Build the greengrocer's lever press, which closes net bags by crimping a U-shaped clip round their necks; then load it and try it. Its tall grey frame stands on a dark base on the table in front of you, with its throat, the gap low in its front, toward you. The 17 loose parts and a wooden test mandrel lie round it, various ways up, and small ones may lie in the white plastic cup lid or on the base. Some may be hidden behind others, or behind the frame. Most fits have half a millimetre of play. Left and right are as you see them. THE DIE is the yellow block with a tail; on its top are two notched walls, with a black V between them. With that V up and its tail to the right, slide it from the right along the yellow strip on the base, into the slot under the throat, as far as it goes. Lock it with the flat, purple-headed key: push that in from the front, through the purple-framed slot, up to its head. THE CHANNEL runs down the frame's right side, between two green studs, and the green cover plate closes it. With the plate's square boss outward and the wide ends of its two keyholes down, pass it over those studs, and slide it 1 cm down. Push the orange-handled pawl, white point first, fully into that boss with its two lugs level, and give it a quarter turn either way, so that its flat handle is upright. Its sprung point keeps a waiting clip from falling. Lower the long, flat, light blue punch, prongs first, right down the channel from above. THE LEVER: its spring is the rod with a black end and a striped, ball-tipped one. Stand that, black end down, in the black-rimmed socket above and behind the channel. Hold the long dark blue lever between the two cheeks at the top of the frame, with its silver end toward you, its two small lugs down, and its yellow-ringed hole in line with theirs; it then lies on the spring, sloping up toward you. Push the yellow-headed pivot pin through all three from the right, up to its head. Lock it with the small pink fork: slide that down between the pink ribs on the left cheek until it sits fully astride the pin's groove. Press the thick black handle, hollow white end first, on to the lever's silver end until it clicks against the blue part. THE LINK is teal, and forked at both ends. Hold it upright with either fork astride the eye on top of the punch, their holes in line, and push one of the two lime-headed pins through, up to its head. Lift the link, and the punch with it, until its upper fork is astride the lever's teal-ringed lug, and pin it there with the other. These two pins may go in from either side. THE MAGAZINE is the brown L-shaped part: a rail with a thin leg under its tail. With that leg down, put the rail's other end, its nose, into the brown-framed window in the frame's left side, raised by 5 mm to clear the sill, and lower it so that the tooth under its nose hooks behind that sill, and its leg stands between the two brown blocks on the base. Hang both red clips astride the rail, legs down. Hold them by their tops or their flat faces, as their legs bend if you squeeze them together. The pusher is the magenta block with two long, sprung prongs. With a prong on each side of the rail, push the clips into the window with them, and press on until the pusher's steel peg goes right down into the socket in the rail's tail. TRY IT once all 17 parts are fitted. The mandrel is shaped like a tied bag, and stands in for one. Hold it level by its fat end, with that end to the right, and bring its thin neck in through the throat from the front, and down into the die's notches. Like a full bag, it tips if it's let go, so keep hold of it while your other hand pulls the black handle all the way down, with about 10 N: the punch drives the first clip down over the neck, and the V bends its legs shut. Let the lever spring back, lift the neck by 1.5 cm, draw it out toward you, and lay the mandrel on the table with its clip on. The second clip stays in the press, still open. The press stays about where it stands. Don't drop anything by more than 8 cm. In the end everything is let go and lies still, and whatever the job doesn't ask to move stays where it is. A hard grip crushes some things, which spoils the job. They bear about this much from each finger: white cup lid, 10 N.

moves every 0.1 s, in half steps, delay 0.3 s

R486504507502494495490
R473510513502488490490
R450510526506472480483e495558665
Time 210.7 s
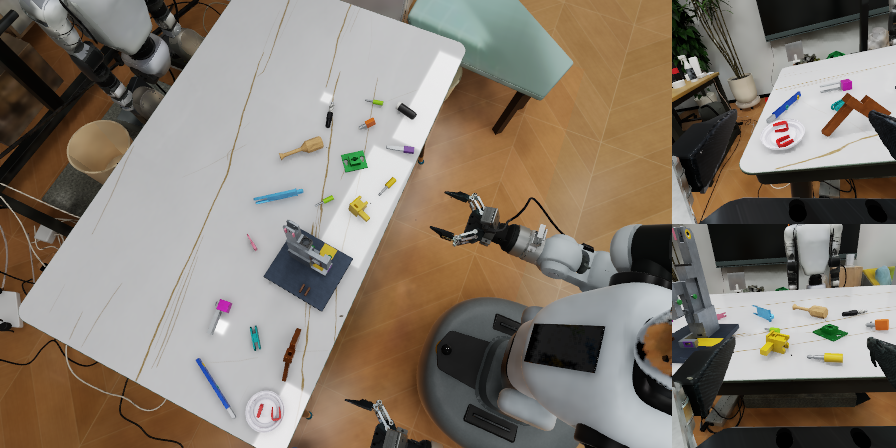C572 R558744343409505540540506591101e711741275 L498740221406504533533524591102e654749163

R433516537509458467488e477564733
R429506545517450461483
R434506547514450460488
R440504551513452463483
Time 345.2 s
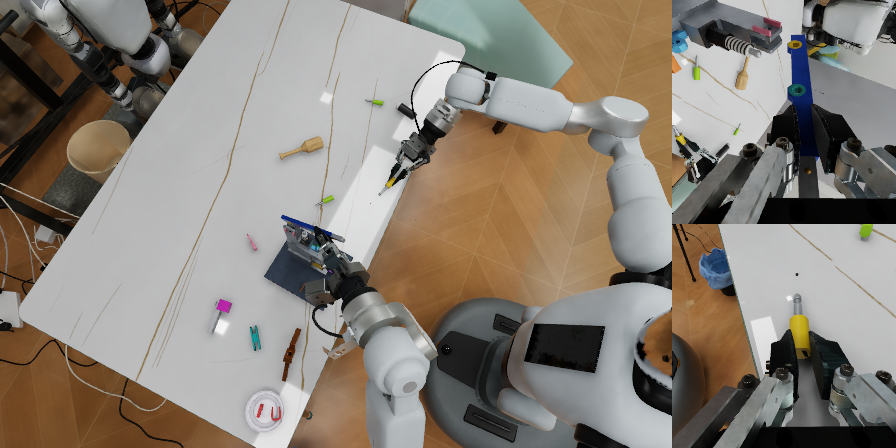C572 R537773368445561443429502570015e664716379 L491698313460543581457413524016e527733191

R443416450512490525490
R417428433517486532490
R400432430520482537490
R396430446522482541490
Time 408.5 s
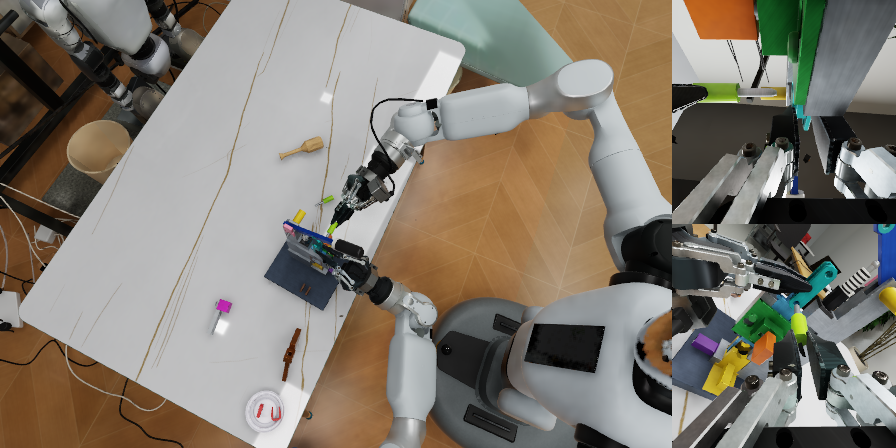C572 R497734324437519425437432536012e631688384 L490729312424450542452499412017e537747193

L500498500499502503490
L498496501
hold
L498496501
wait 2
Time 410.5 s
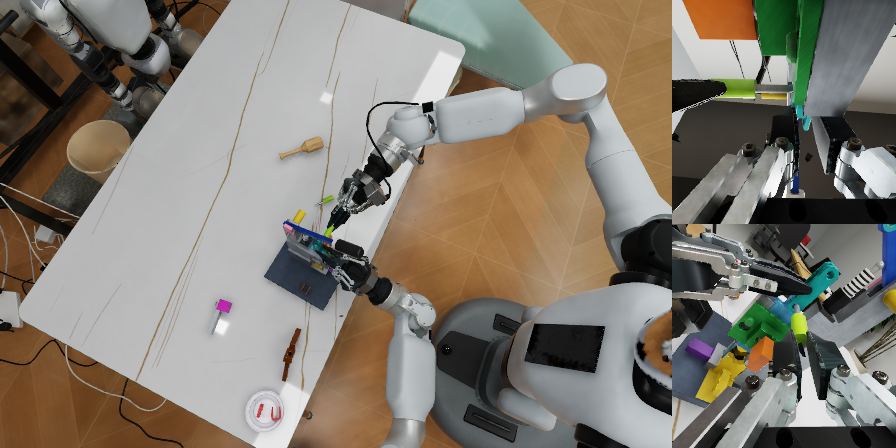C572 R495734322437518424437432536012e629691384 L490728312425450543451499413017e537746193

R498492487
R497492488
R495494489
R492496488
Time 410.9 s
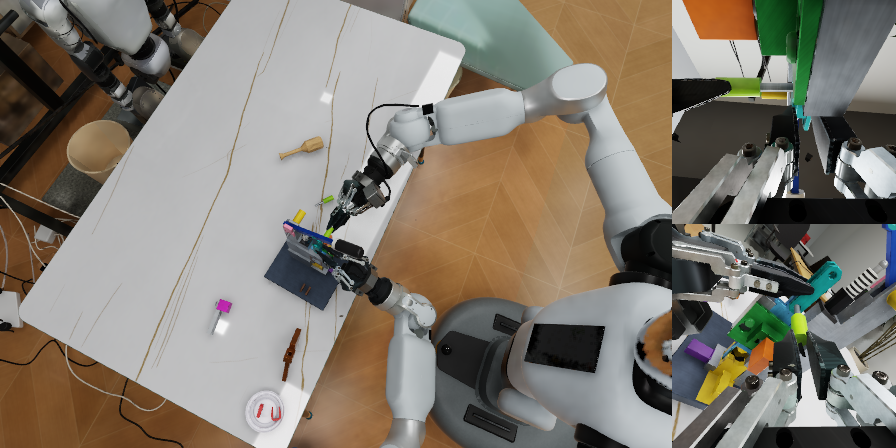C572 R494735321437519425437432536012e629691384 L490728312425450543451499413017e537746193

R492498488
R495500489
R499500489
R500498491
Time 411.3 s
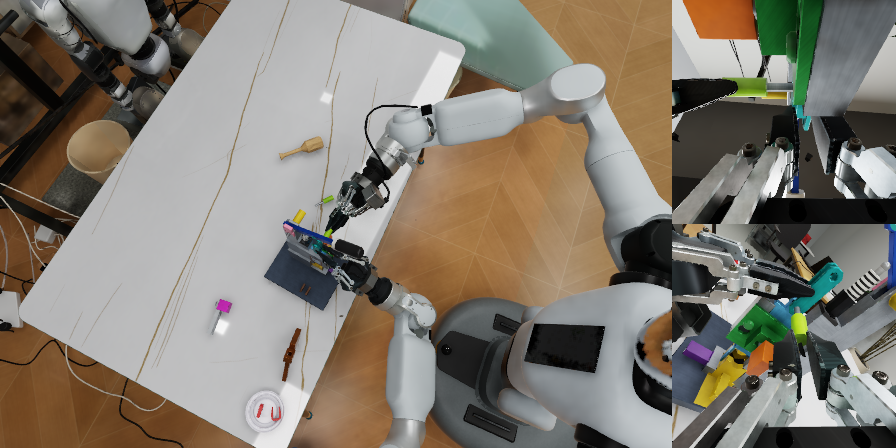C572 R493735320437519425436432536012e628691384 L490728312425450543451499413017e537746193

R503496492
R501496493
R498496492
R498498492
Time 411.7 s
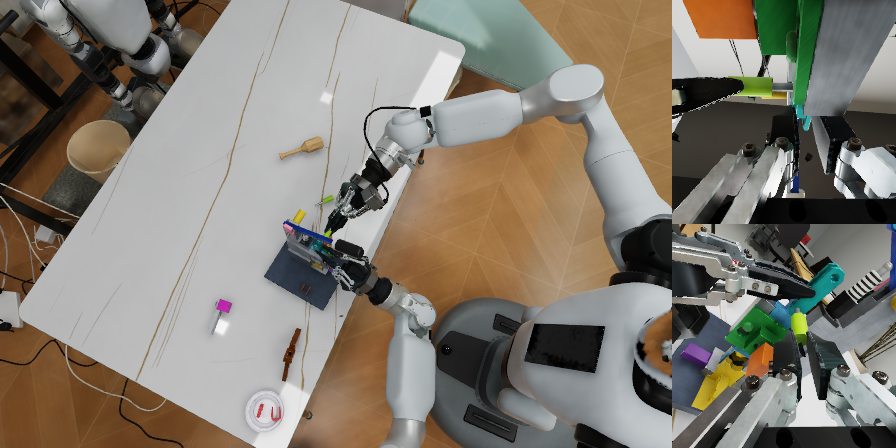C572 R493735319437518425437432536012e628691384 L490728312425450543451499413017e537746193

R498498492
R498496492
R497496490
R500500500
R500500500
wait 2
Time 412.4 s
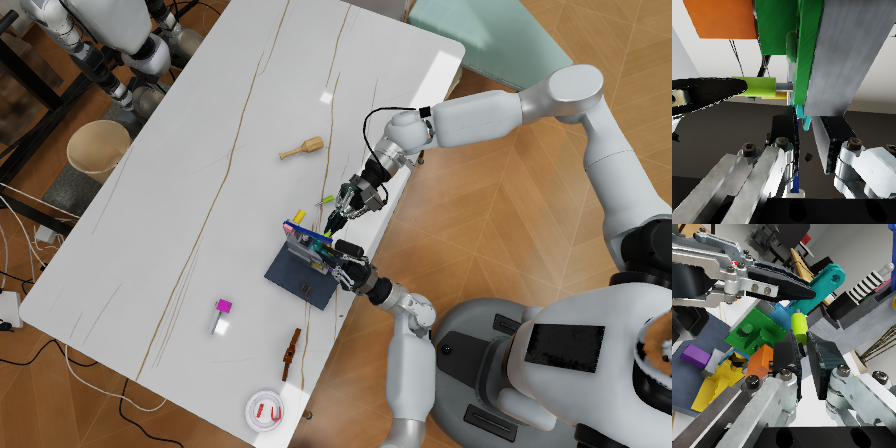C572 R493735319437518424437432536012e628691384 L490728312425450543451499413017e537746193

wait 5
R498500496
R497500495
R497502493
R497502493
R498500492
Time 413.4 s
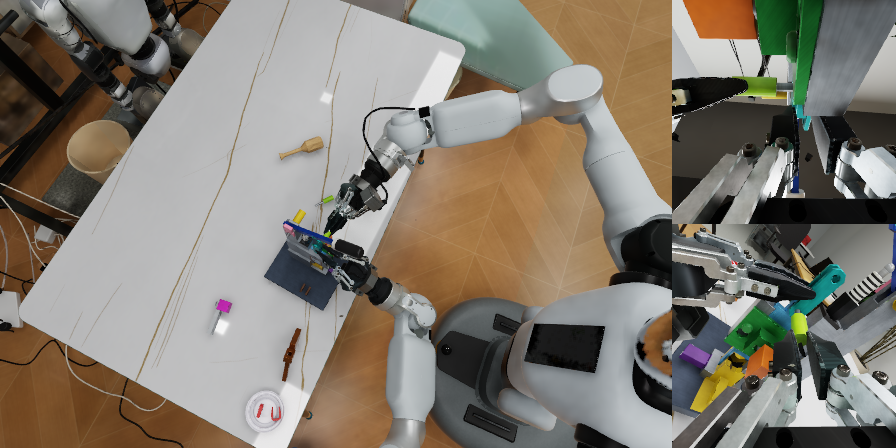C572 R493735319437518424437432536012e627691384 L490728312425450543451499413017e537746193

R499498494
R499496494
R498498496
R498498496
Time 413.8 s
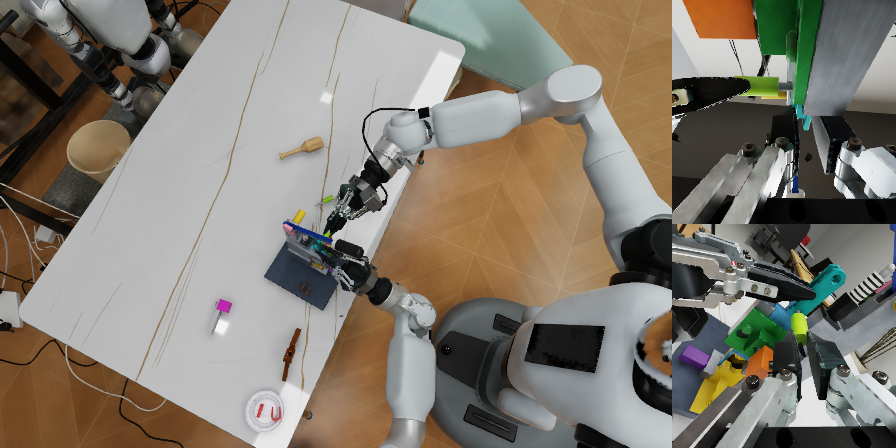C572 R492735319437518424437432536012e627691384 L490728312425450543451499413017e537746193

R497498495
R497500495
R497500495
R497500495
R497500495
R497500495
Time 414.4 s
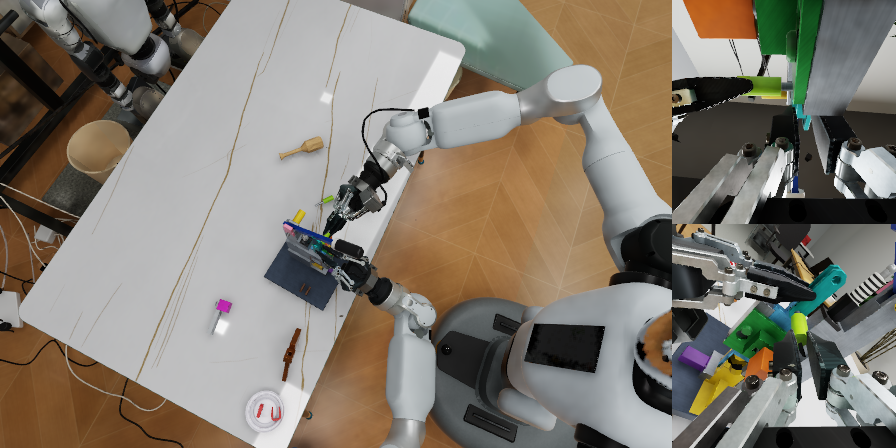C572 R492735318437518424436432536012e627691383 L490728312425450543451499413017e537746193

R500500500
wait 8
R496500497
R496502495
R497502495
R497502495
R499500494
R497500495
R497500495
R498500496
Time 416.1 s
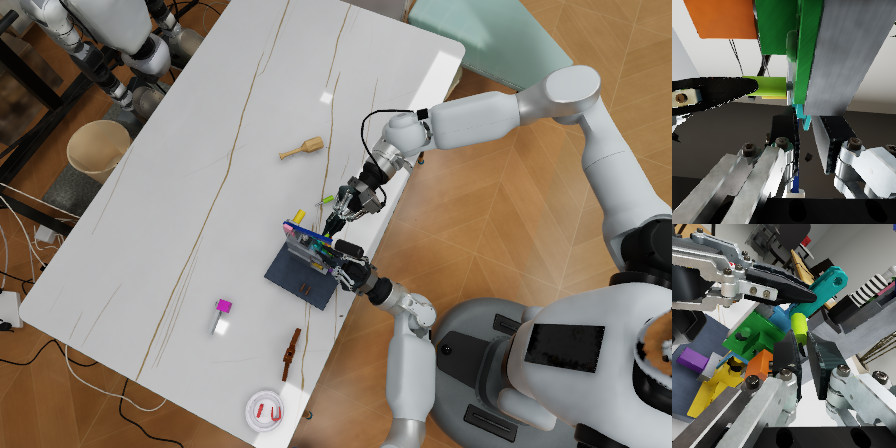C572 R492735317437518424437432536012e626691383 L490728312425450543451499413017e537746193

R498500496
R497500495
R497500493
R500500500
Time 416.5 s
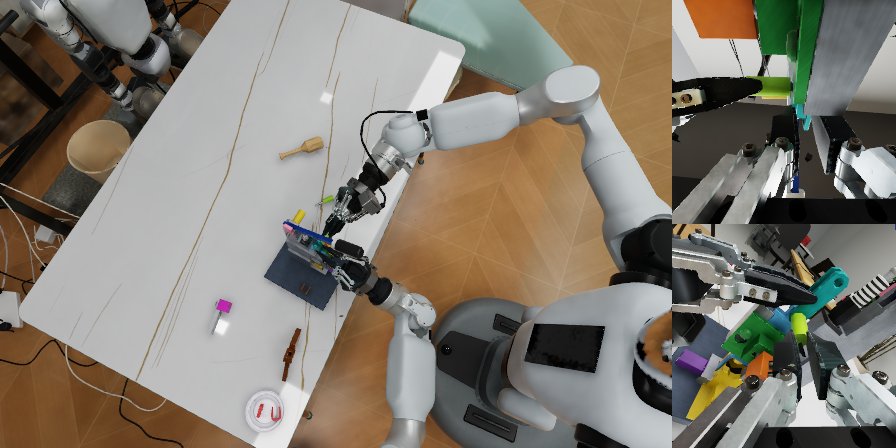C572 R491735317437518424437432536012e626691383 L490728312425450543451499413017e537746193

R500500500
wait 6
R500500500500500500514
R500500500500500500509
R500500500500500500506
hold
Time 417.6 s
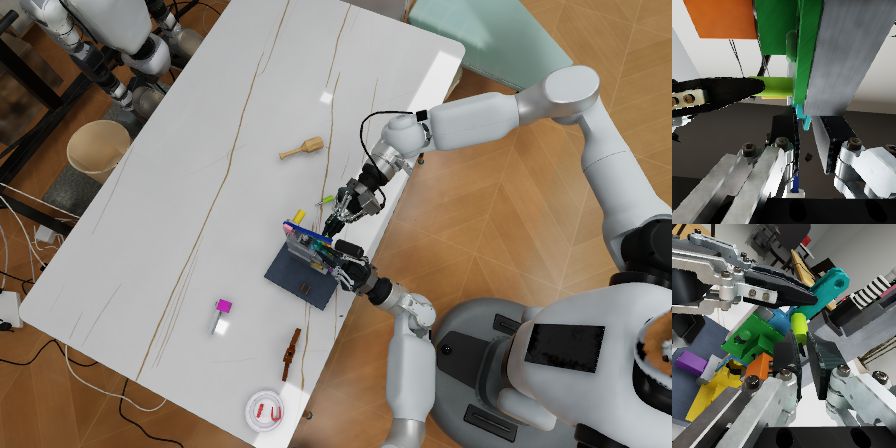C572 R491735316437518424437432536013e626691383 L490728312425450543451499413017e537746193

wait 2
R510498515
R520494528
R536502552494512492500
R545510567488520484500
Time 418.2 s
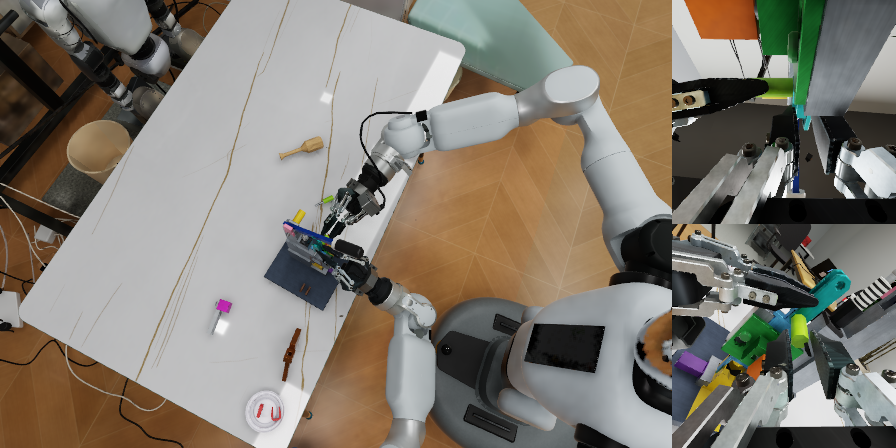C572 R493734318438518424436432536021e629691384 L490728312425450543451499413017e537746193

R542550578481536469500
R528578582475546461500
R532594580474546459507
R533596586476544460507
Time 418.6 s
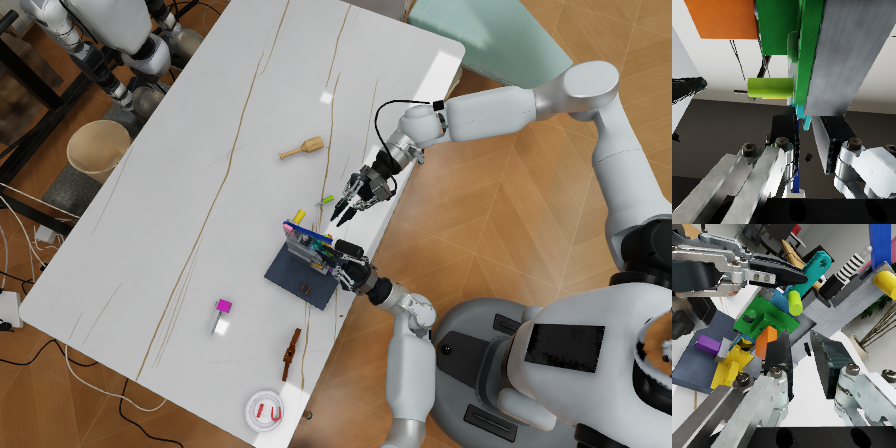C572 R498737332428520434436443552021e639690385 L490728312425450543451499413017e537746193

R532586589480542463509e538486500
R532582589482540467506e529484500
R516562570485532474507
R502552555488526479505
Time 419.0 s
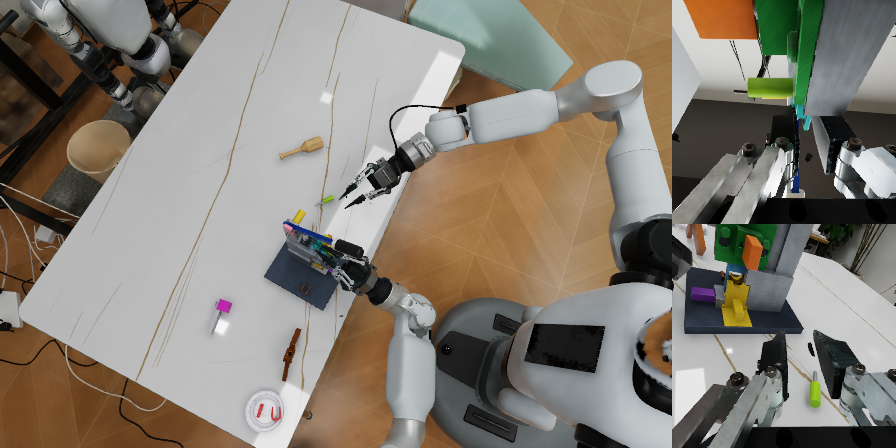C572 R504759353416535458448475582029e650690386 L490728312425450543451499413017e537746193

R485532525495514489500
R480522501
R487510495
R496506502e489492501
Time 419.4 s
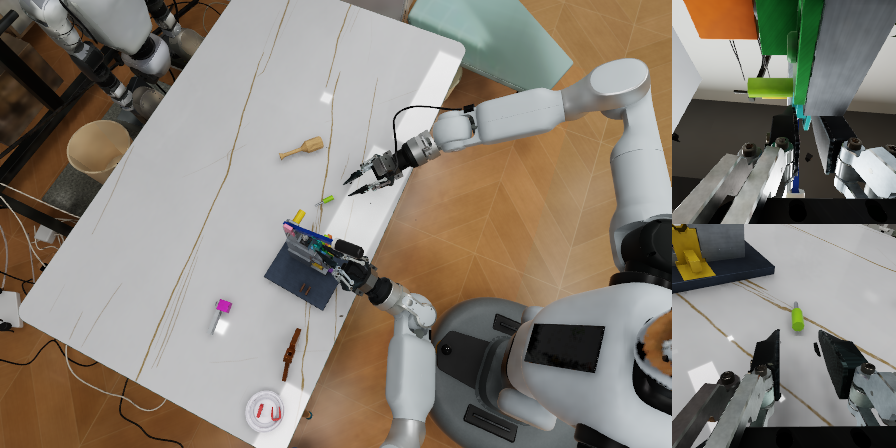C572 R504767362415542468459486590035e650689386 L490728312425450543451499413017e537746193

R502504504e494492501
hold
hold
hold
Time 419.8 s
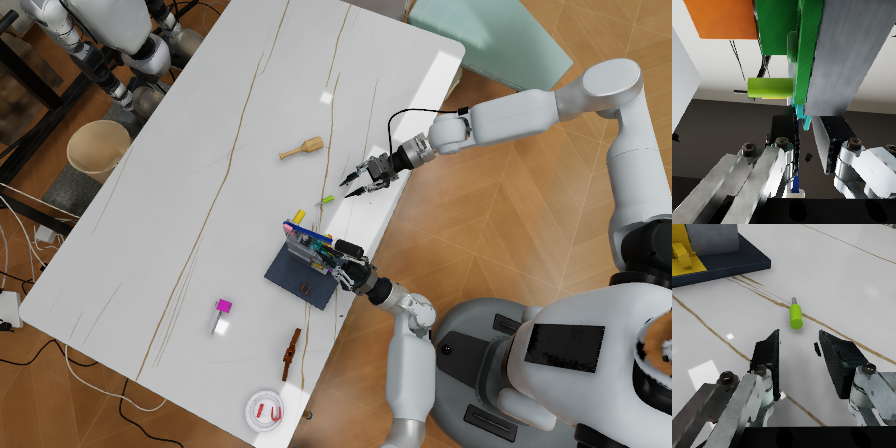C572 R503768361416543468459486590035e648689386 L490728312425450543451499413017e537746193

R489506496494500501500
R480512492488500499500
R472520489485500496500
R466520490484500499500
R472518492493500499500
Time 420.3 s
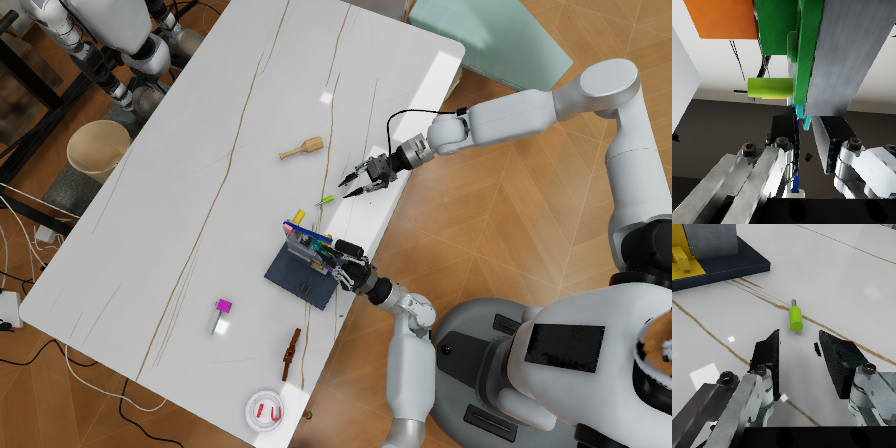C572 R501770360416541466459490591035e645690386 L490728312425450543451499413017e537746193

R479516499e462490496
R482508500e468486498
R485506496
R492504502500500500466
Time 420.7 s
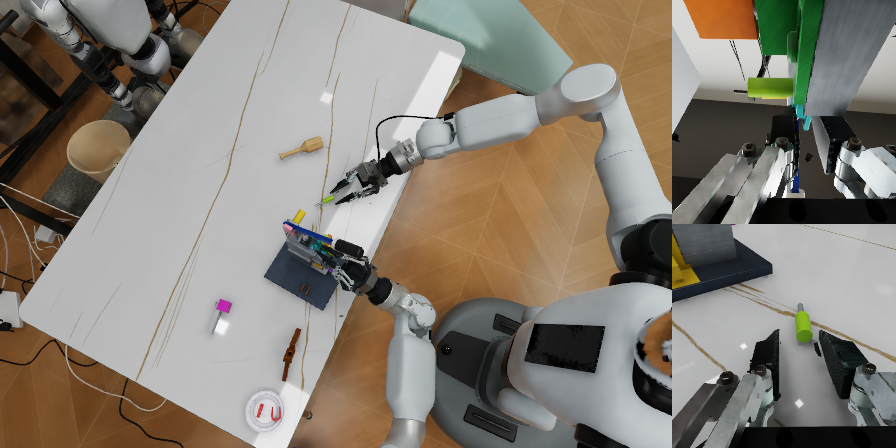C572 R495773358416540463459497591035e638691385 L490728312425450543451499413017e537746193

R498502501500500500466
R501502502500500500476
R503502501500500500489
R503502501500500500489
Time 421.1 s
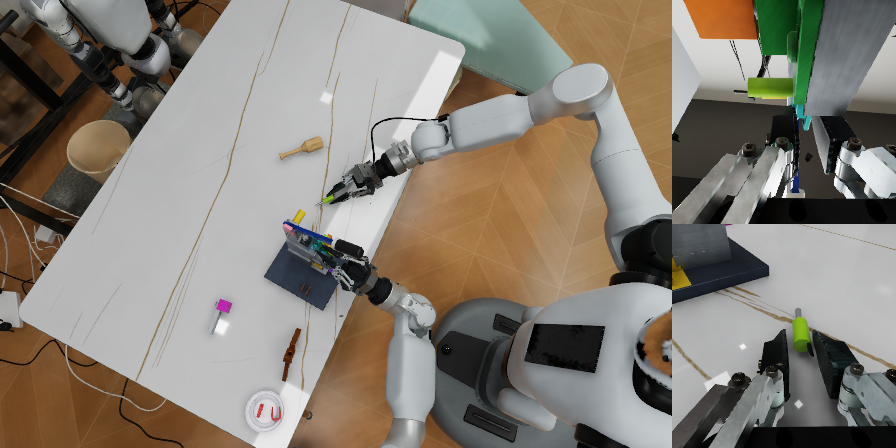C572 R493773357416540463459497591012e634690385 L490728312425450543451499413017e537746193

R501502502500500500489
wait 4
R502486499
R502468499
R505432491505494506490
R507404481508486512490
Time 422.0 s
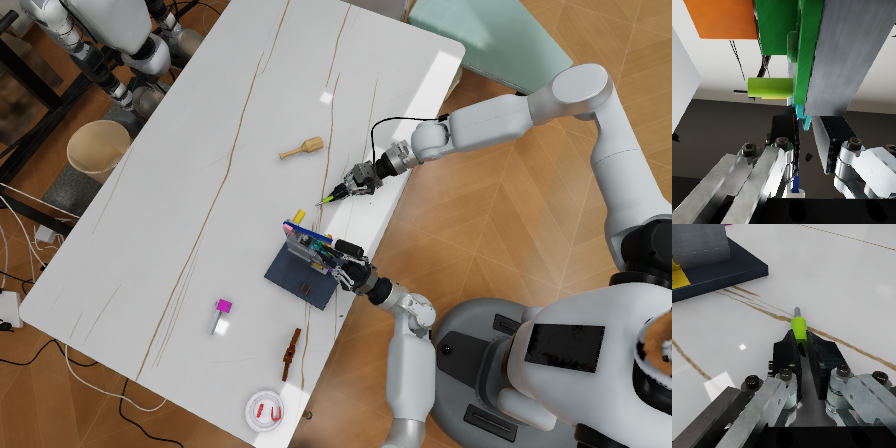C572 R493773357416540463459497591012e635689385 L490728312425450543451499413017e537746193

R513386458514478520490
R518380440519474526490
R521380428521470530490
R519380424522466532490
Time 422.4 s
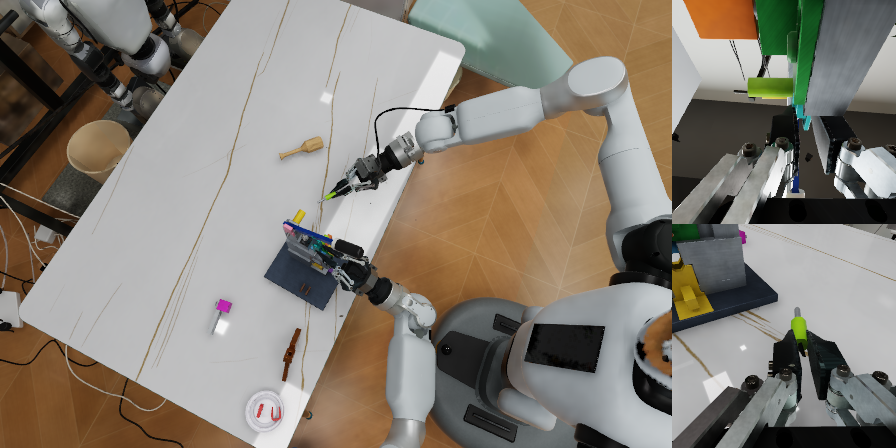C572 R496754352417535457450485585012e642685386 L490728312425450543451499413017e537746193

R514376433525464534490
R510374442527462538490
R498376459528460540490
R490386469530460539490
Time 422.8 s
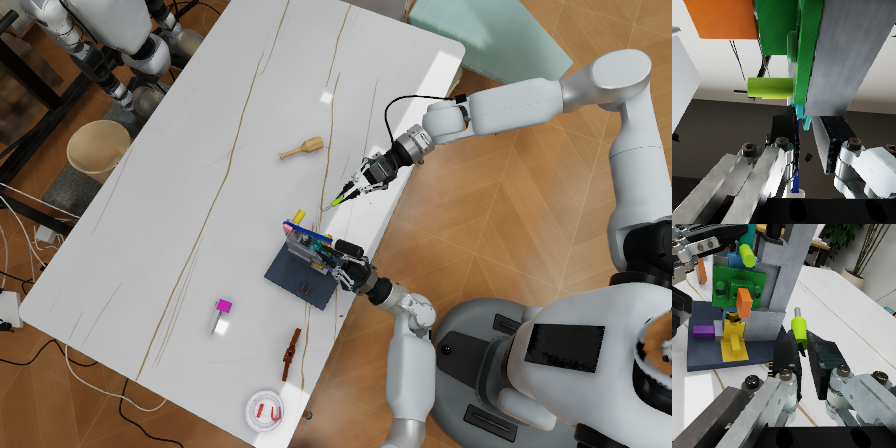C572 R500733338422527444438462568012e645681386 L490728312425450543451499413017e537746193

R474418468524470531490
R464454462518480523490
R473484462510490511490
R482492476
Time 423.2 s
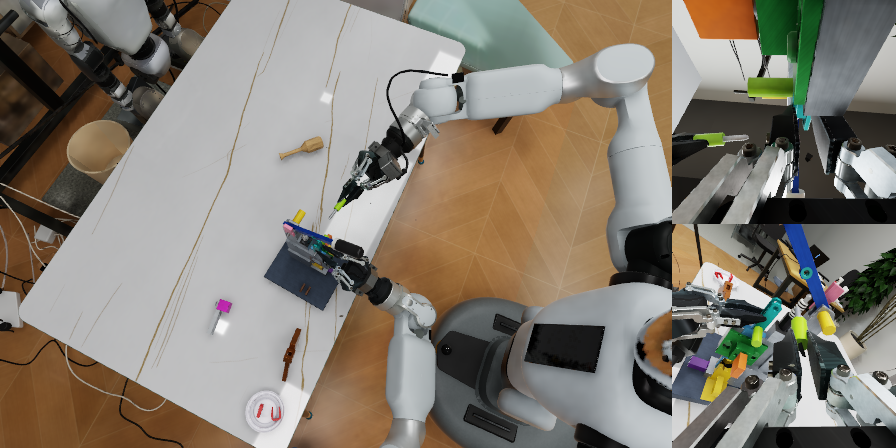C572 R498710328435520427437433539012e639677385 L490728312425450543451499413017e537746193

R492498488
R497498490e498512501
Re501512502
hold
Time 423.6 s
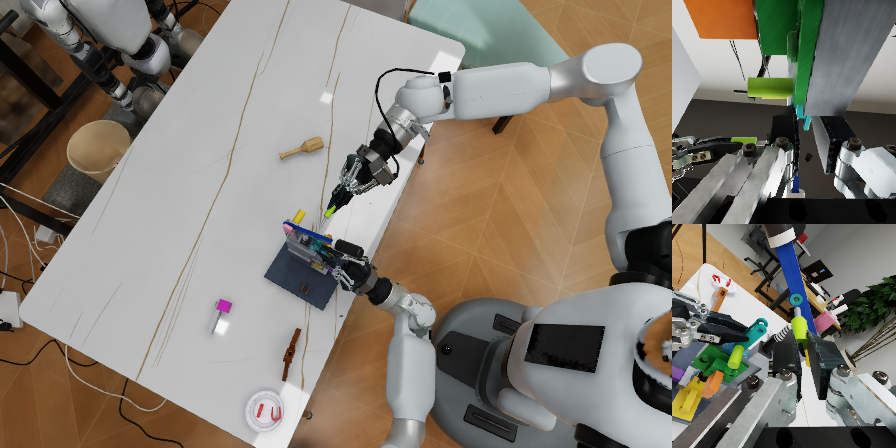C572 R495709323436520426438430535012e634676384 L490728312425450543451499413017e537746193

hold
hold
L500494500
L500488500
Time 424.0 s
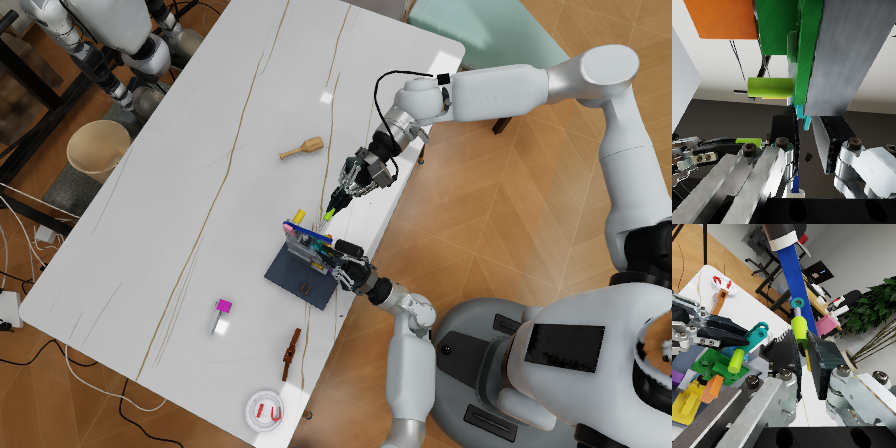C572 R495709323436520426438430535012e634677384 L490728312425450543451499413017e536746192

L500486500
L500482500499502498490
L498480501
L500476500501500497490
L500478500
L500474500
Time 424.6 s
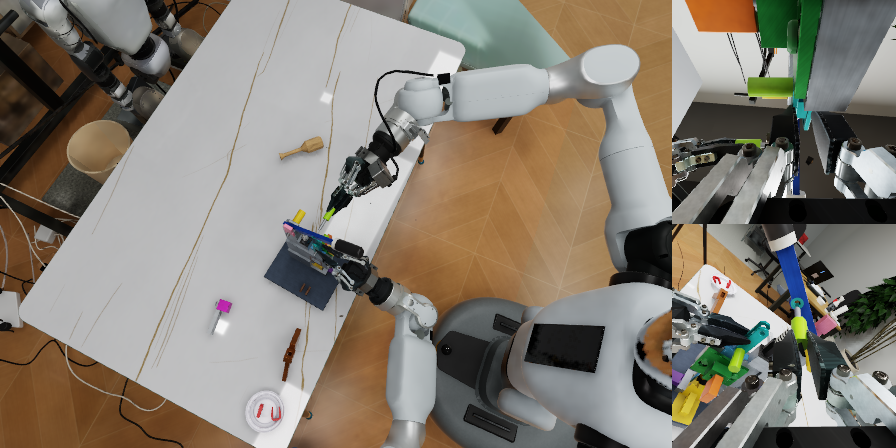C572 R495709323436520426438430535012e634677384 L490727312424452544450498413017e536745192

L499480498500502500490
L499482498499502498490
L500480500
L500478500501500497490
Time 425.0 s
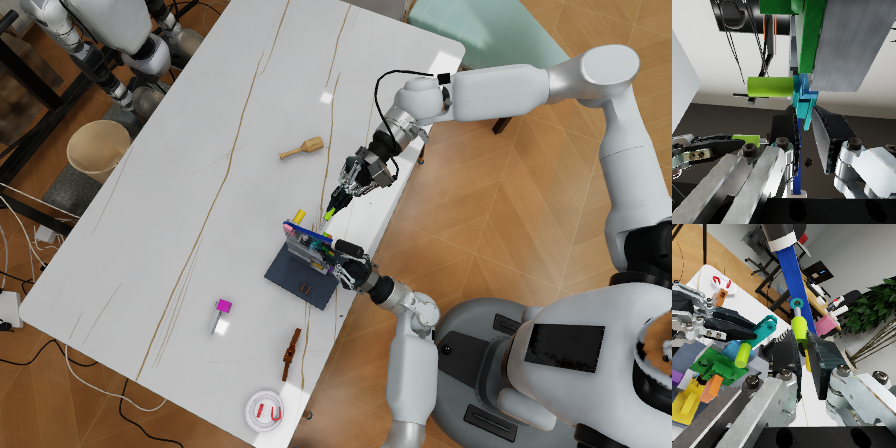C572 R495709323436520426438430535012e634677384 L490724312424453545450499413017e535744191

L500480500
L500476500
L500480500500500500490
L500484500
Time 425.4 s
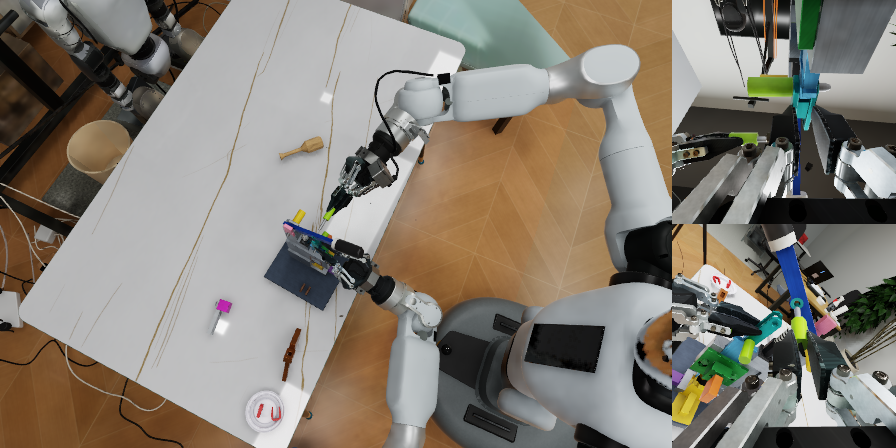C572 R495709323436520426438430535012e634677384 L490721312423455545450499413017e534744191

L500482500
L500484500e505504496
L500484500e505506496
L499484498
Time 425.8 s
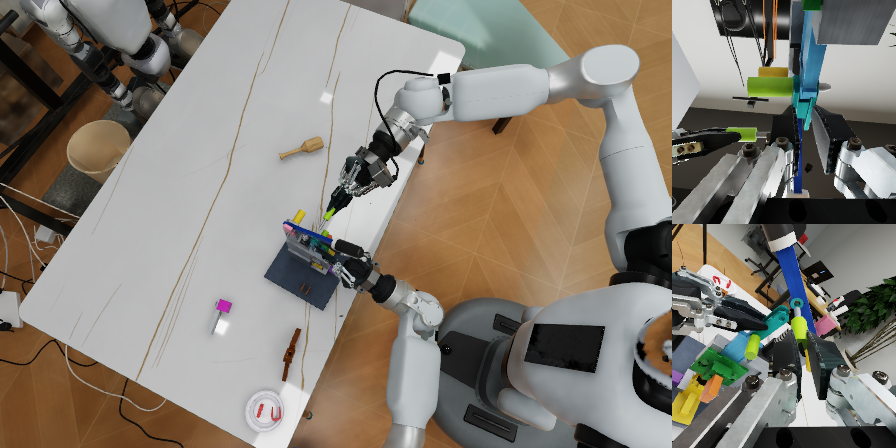C572 R495709323436520426438430535012e634677384 L489719312422456545450499413017e534743191

L499482498
L501482497
L502480499
L500482500
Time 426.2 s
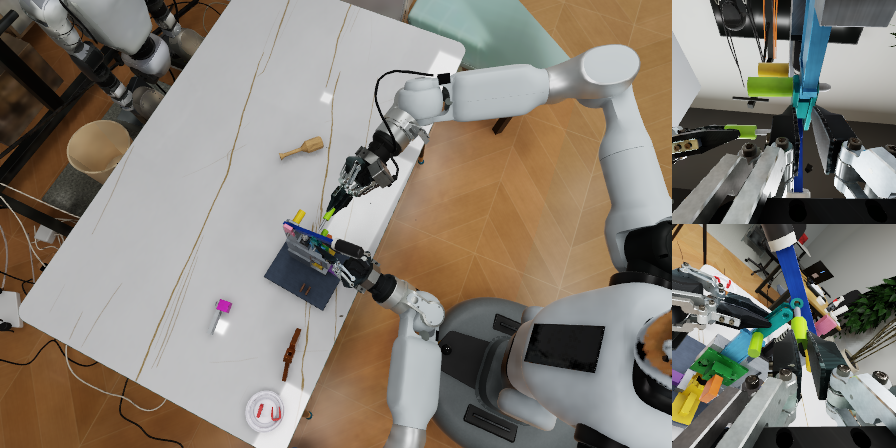C572 R495709323436520426438430535012e634677384 L489717312422455545450499413017e534743190

L500484500
L500488500
L500492500
L499496498
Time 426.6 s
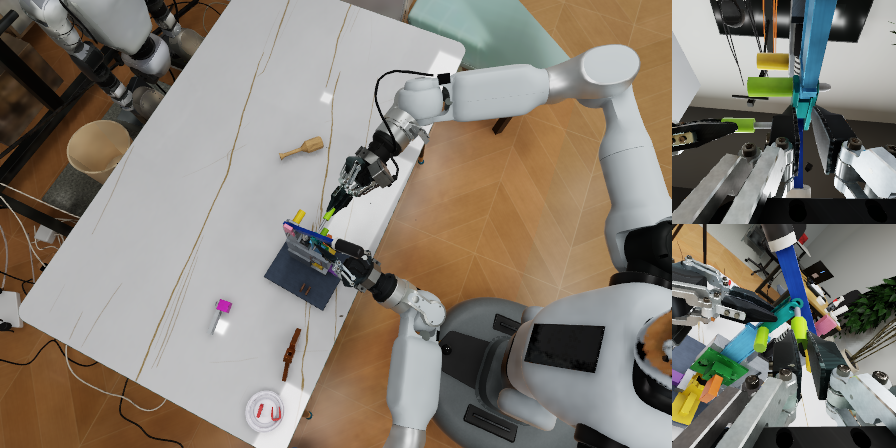C572 R495709323436520426438430535012e634677384 L490715312422455545450499413017e534743190

L499496498
hold
hold
hold
hold
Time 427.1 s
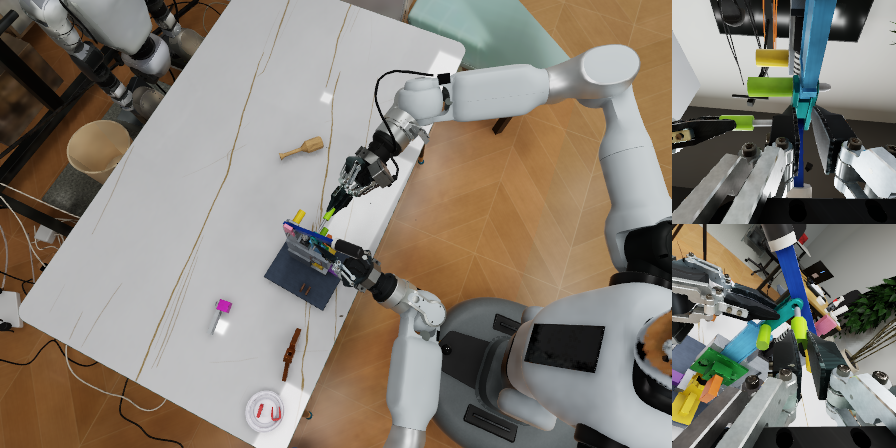C572 R495709323436520426438430535012e634677384 L489714312423455545450499413017e534743190

L500498500501500497490
L500498500500498496490
hold
hold
hold
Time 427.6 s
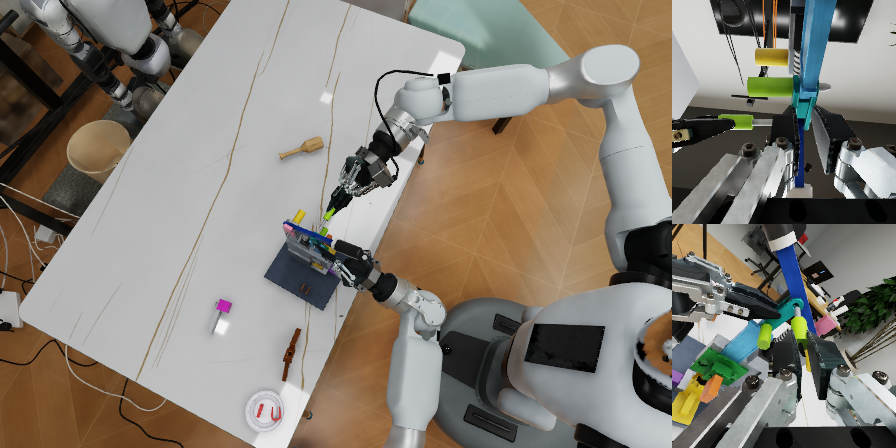C572 R495709323436520426438430535012e634677384 L489714312422456544451500413017e534743190

hold
R498500501
R496502497500498500490
R495502494
R493500490
R493498490e492520502
R491498491e494522501
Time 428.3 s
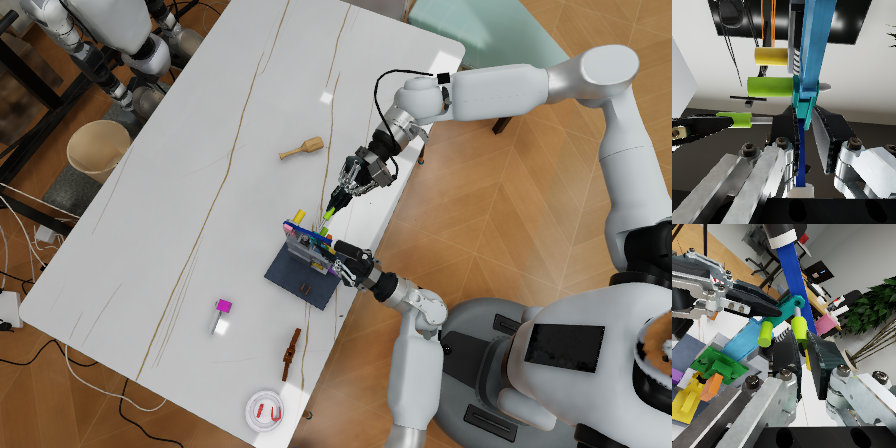C572 R494709323436520425437430534012e634678384 L489714312422456544451500413017e534743191

R495502494
R497502495
R498500492
R500498487
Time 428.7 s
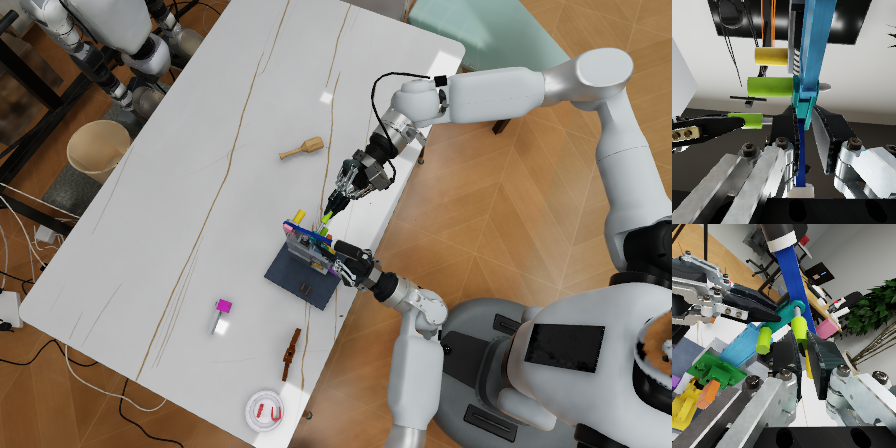C572 R493709321437520425437430535012e633680384 L489714312421456544451500413017e534743191

R498496487e496516502
R497496490e496518502
R497496493
R495496494
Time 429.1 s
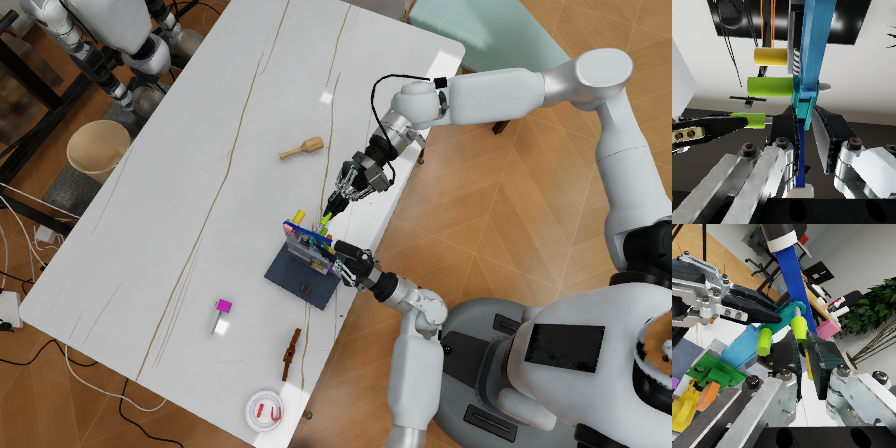C572 R493709320436520426438430535012e633680384 L489714312421456544451500413017e534743191

R493498495
R493502495
R497502493
R498502492e498516501
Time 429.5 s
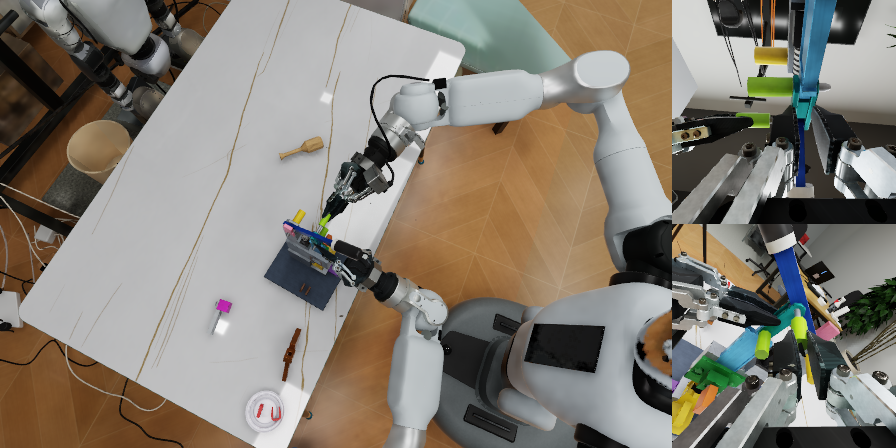C572 R492709319436520425437430535012e632682384 L489714312421456544451500413017e534743191

R497502490e498518501
R501500493
R499500494
R497500493
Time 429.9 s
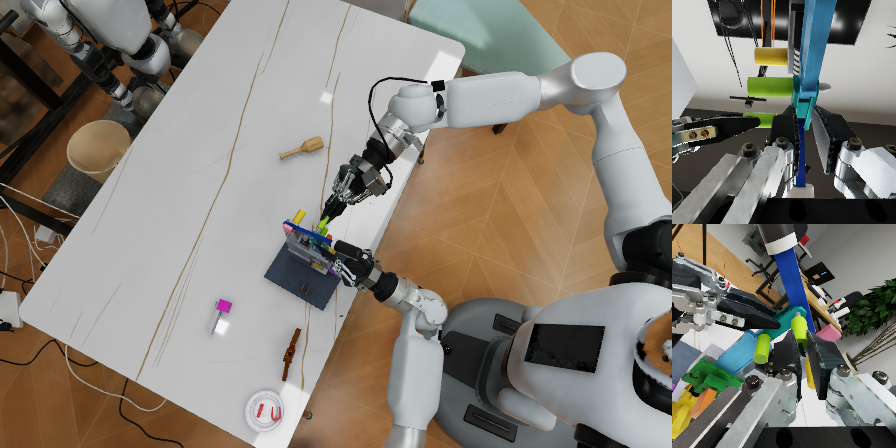C572 R492709318436520425438430535012e631684384 L489714312421456544451500413017e534743191

R497500493
R496500491
R495500489
R495500489
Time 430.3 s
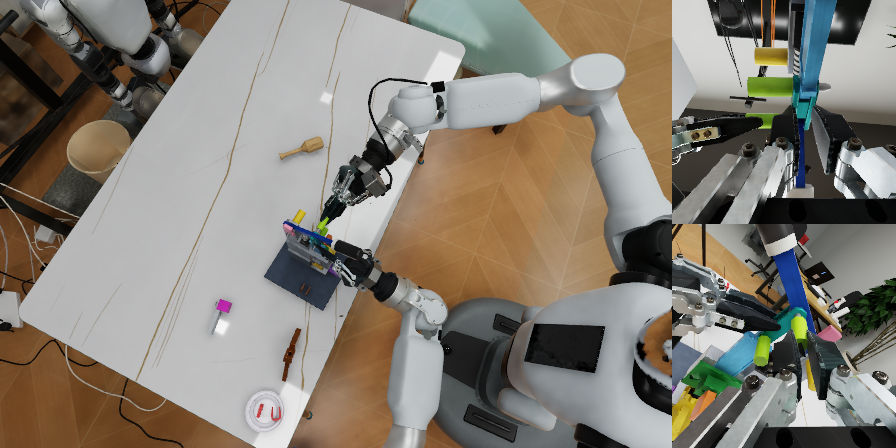C572 R491709318436520425438430535012e631684384 L489714312421456544451500413017e534743191

R500500500
R500500500
hold
hold
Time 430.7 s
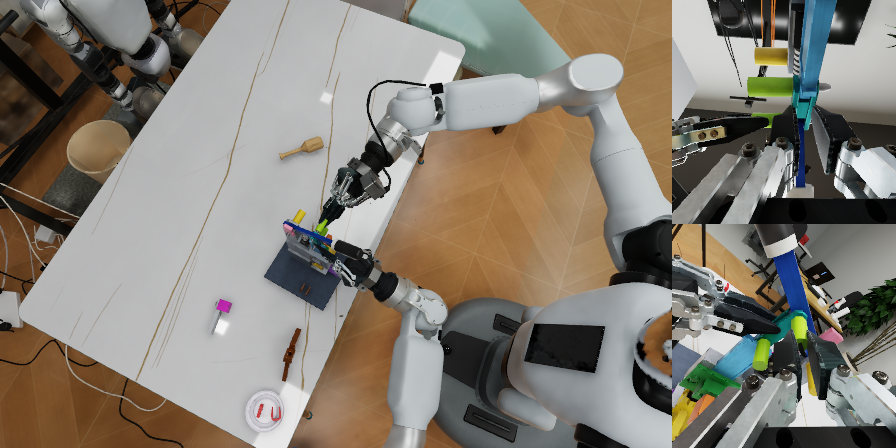C572 R491709317437520425437430535012e630684384 L489714312421456544451500413017e534743191

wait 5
R496500497
R495500494
R496502491
R497502493
R498500492
R497500493
R497500493e497512499
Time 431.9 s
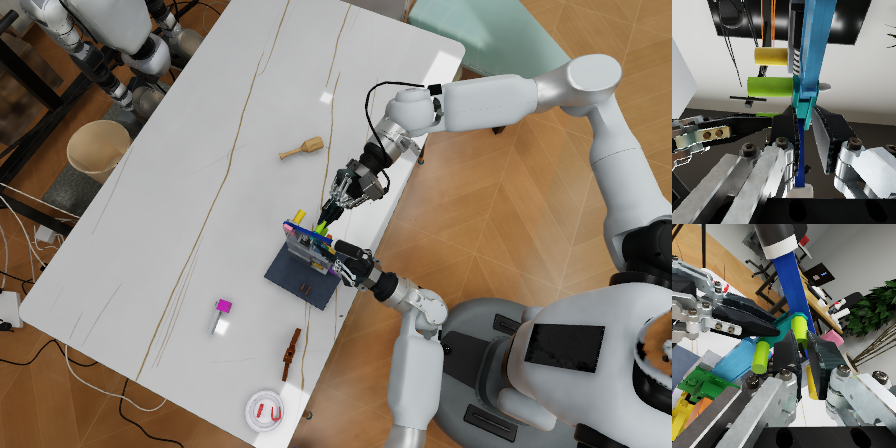C572 R490709316436520425438430535012e630685384 L489714312421456544451500413017e534743191

R497500493e497512499
R498498496
R502500499
hold
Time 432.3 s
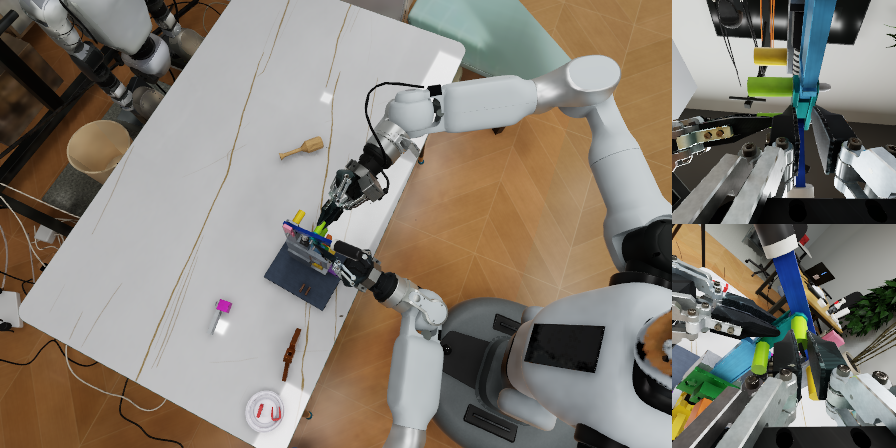C572 R490709315436520425438430535012e630685384 L489714311421456544451500413017e534743191

R500500500
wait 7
R500500500500500500514 L501500502500500500514
R500500500500500500509 L501500502500500500509
R500500500500500500507 L500500500500500500507
L496502495
L496502495
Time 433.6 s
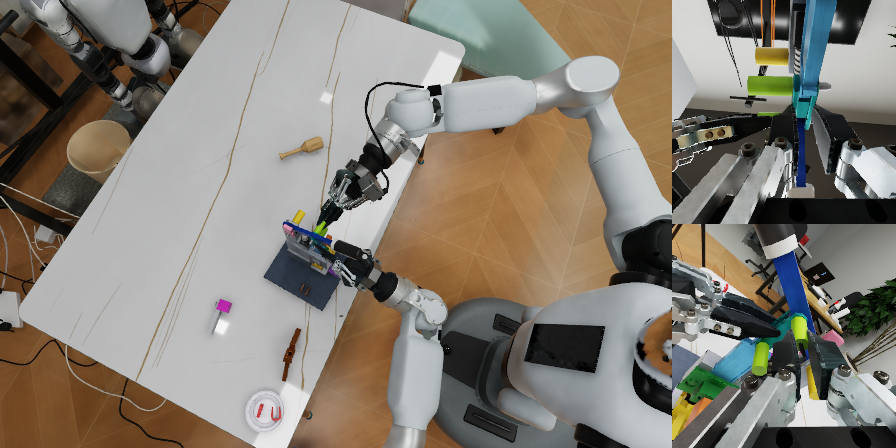C572 R490709315437520425437430535020e630686384 L490714312422456544450500413024e534743191

L496502495
R511496513 L510508489
R522492527 L524516482
R543486553486504494500 L541532465503502488500
R554482567472506489500 L548538448507504477500
R560494569454510478513 L519540415513508458505e546520407
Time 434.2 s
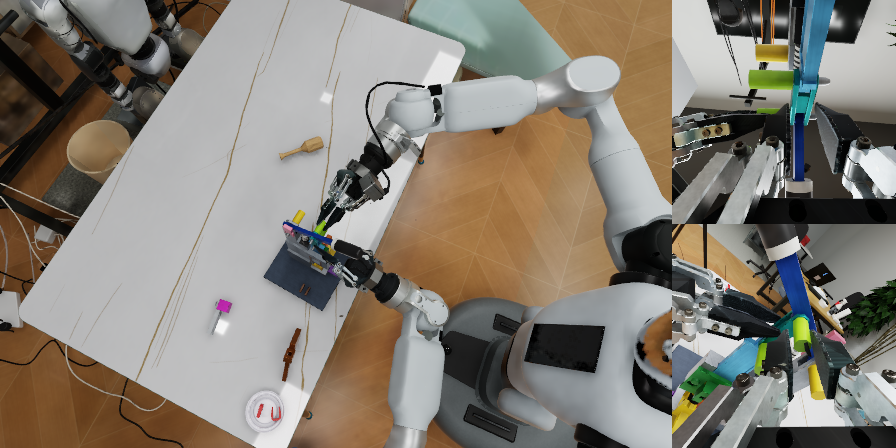C572 R492709317437520425437430534021e633686385 L492715310422456544451500413025e535744188

R561502562437512470513 L482542389517512443505e552500368
R557516548433512466522 L466540374518508445510
R550524536433510466515 L473538380518508449507
R544526523433510468522 L481552387516510450510
